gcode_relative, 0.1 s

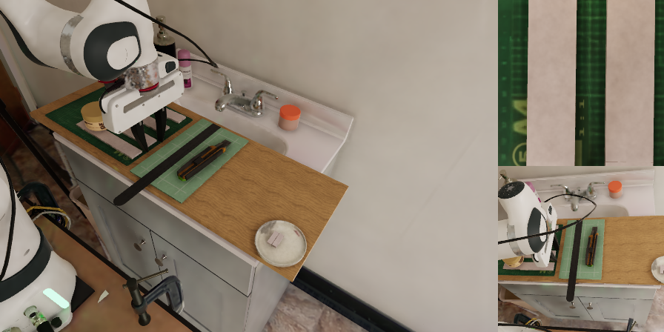R 360 54 30, 0 0 -100, 100 -3 0, 41. Camera -36 -420 533, 63 34 -70, 53 -85 7

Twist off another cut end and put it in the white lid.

G91 G1 X-0.2 Y-0.4 Z-0.3 A0.0 B0.0 C-0.2 S40.2
